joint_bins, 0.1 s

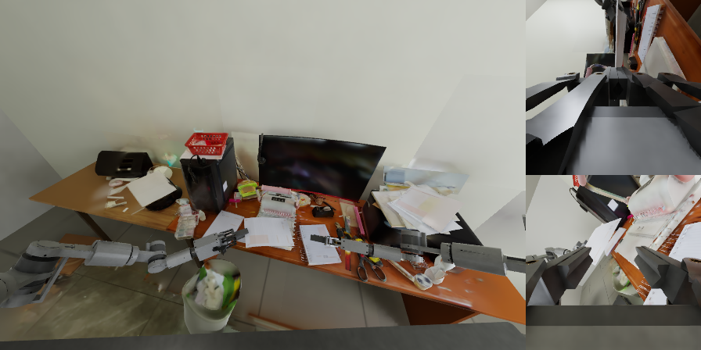R joints 126 -38 -162 -80 25 -31 86, 543 -242 147, 41 89 -22, 50 -41 -76, 60. L joints 51 63 2 -61 125 50 -93, 560 61 168, 39 -92 0, 0 0 -100, 0. Torso joints 36. Base. Camera 97 1 845, 79 -3 -61, -3 -100 1

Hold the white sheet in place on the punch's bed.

128 119 128 143 123 114 157 170 128 128 128 128 128 128 128 0 128 128 128 128
